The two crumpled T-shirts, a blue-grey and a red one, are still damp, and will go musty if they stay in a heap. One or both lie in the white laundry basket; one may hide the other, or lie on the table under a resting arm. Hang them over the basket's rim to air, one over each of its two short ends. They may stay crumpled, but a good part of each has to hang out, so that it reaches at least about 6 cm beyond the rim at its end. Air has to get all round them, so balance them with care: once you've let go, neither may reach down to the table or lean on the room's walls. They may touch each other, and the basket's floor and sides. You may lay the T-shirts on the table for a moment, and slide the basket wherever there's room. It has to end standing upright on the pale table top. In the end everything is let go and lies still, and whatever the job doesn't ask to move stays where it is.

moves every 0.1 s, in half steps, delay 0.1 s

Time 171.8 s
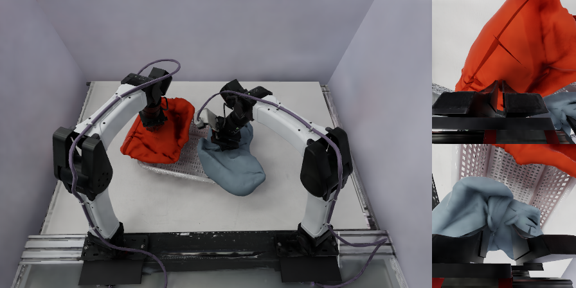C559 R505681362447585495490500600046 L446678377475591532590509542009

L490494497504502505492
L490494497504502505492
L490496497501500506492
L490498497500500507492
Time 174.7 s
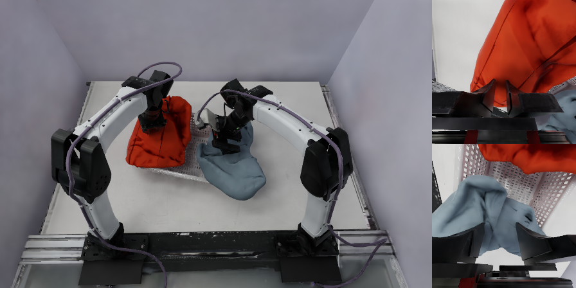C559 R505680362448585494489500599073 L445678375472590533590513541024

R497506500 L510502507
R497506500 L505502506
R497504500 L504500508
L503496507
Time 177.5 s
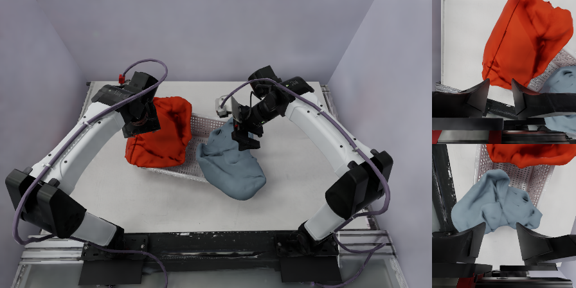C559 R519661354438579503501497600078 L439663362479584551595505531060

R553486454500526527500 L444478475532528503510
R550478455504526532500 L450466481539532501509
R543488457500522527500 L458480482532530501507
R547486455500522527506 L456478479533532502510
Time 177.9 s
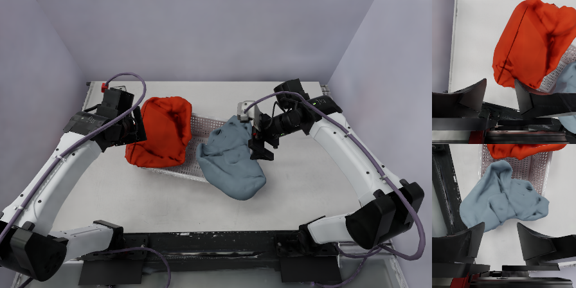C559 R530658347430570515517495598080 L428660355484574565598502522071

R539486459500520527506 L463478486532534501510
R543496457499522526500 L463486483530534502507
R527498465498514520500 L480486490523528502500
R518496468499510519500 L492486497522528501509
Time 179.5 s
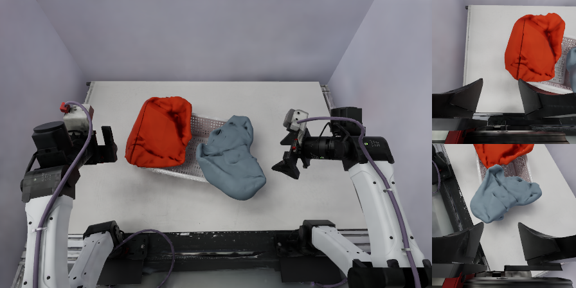C559 R543652338422553534538497592084 L415656347499557582600500501087

R497518483493496503500 L509498509507508500500
R497518483493498503500 L506498509507508500500
R498516486493498503500 L505498506507506500500
R499508492 L504496505504504501500
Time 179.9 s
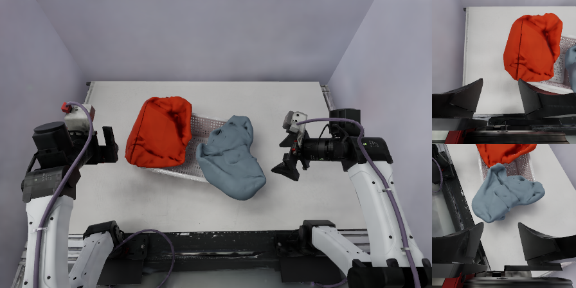C559 R543655336421553532537500593084 L416656347501555583600500499087

L502496504
hold
hold
hold
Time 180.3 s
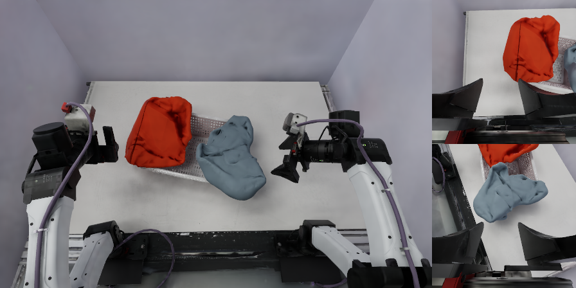C559 R543655336421553531537501593084 L416655348502554584600500498087

hold
hold
hold
hold
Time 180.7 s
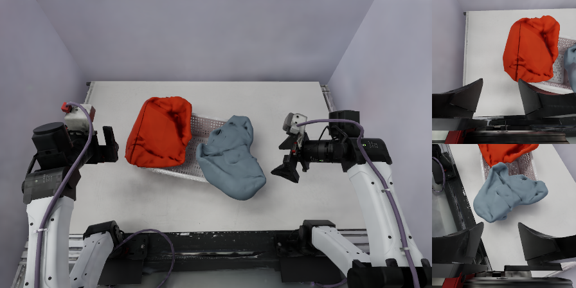C559 R543655336421553531537501593084 L416655348502554584600500498087

hold
hold
hold
hold
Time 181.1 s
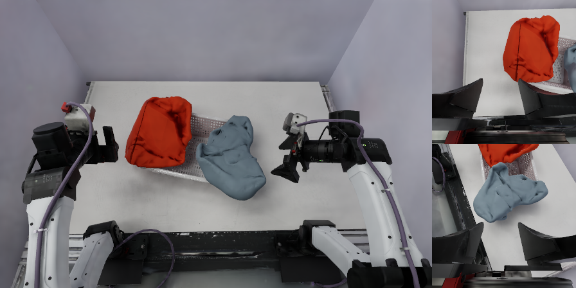C559 R543655336421553531537501593084 L416655348502554584600500498087

hold
hold
hold
hold
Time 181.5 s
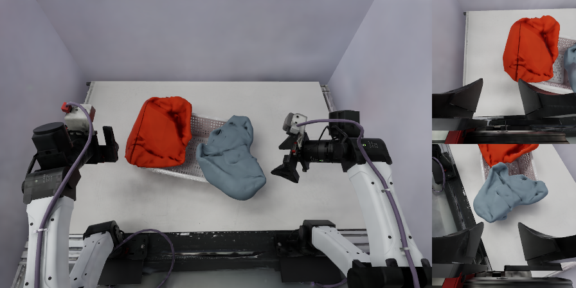C559 R543655336421553531537501593084 L416655348502554584600500498087

done
